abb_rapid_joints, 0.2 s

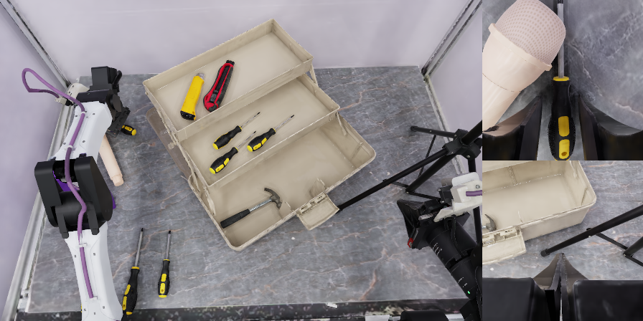R joints 0 28 40 -31 -12 -4, 229 -265 246, 92 22 -31, 23 -97 0, 0. L joints 5 145 125 -43 -24 -57, 575 396 21, 38 44 -81, 89 -42 19, 33. Camera 28 37 842, 45 0 -89, -3 -100 -1
T_ROB_R: MoveAbsJ [0.2,27.7,40.5,-31.0,-12.1,-3.8], vmax, fine, tool0;
T_ROB_R: g_MoveTo 0.0;
T_ROB_L: MoveAbsJ [4.6,144.9,125.2,-42.7,-24.3,-57.3], vmax, fine, tool0;
T_ROB_L: g_MoveTo 32.9;

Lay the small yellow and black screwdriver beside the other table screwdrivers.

T_ROB_L: MoveAbsJ [4.7,144.8,124.6,-42.5,-24.4,-57.6], vmax, fine, tool0;
T_ROB_L: g_MoveTo 26.9;
